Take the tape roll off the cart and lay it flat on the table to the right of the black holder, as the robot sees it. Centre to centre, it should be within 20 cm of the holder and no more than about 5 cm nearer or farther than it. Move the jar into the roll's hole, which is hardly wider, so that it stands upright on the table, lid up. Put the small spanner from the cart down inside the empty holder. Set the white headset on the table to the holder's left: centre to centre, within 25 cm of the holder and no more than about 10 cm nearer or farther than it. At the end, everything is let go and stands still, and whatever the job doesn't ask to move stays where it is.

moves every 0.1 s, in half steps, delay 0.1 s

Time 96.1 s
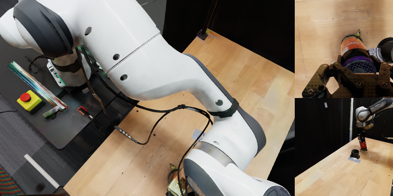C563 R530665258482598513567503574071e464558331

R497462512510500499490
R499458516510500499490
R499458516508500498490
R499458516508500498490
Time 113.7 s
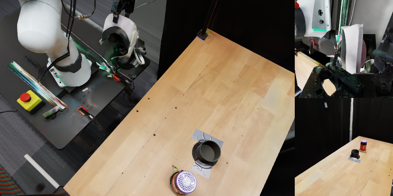C563 R465655428473583452542555572088e423521392

R502504494503498499460
R502500494501498498460
R503498495501500498460
R502496497501500498460
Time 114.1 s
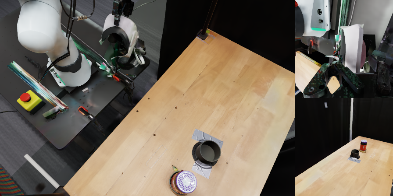C563 R465656428473584452541555573056e422521392

R502498497500500500460
R501498498500500500460
R500504504502500501463
R500504504502502501463
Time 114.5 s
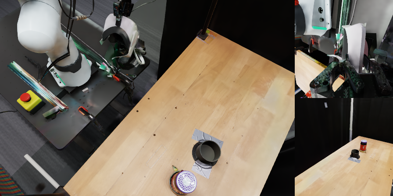C563 R466655427474584452541555573037e421520392

R500504504502502501463
R500504504
R500504504
R500504504
R500504504
R500504504
R500504504
R498504506
R498504506
R498504506
R498504506
R498504506
R498504506
R498504506
R498504506
R498504506
R498504506
R498504506
R498460506
R498418506
R498376503
